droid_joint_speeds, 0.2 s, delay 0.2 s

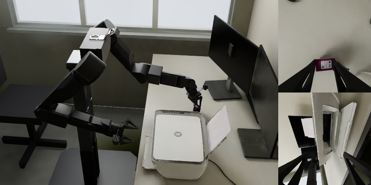R joints 43 3 -2 -115 -94 4 -1, 330 -225 129, 97 -3 -24, -24 0 -97, 98. L joints 37 -5 -16 50 35 27 -57, 706 187 51, 39 -13 -91, 35 -90 28, 47. Torso joints 20. Base. Camera 469 -1539 1310, -7 82 -56, 100 8 0

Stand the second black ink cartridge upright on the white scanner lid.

[0.00, 0.00, 0.00, 0.00, 0.00, 0.00, 0.00, 0.00, -0.01, 0.01, 0.00, 0.00, 0.00, 0.02, -0.01, 0.68, 0.000, 0.000, 0.000, 0.00]
